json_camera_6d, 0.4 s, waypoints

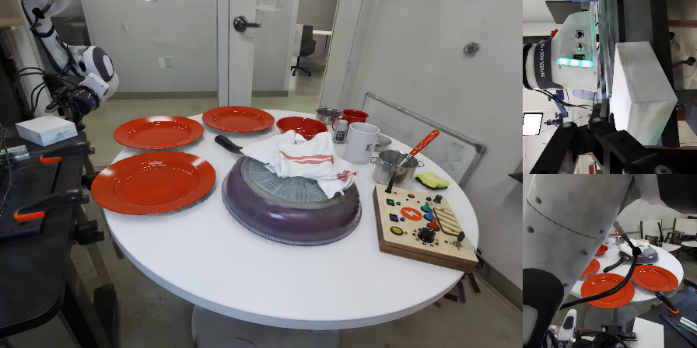R -585 -144 780, -4 63 -78, -5 77 63, 72. Camera 365, 7 -85 -52
{"arm": {"position": [-0.585, -0.144, 0.780], "rotation": [-0.998, -0.063, -0.001, -0.050, 0.774, 0.631], "gripper": 0.072}}

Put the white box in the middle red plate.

{"arm": {"position": [-0.585, -0.143, 0.771], "rotation": [-0.997, -0.068, -0.021, -0.065, 0.750, 0.658], "gripper": 0.028}}
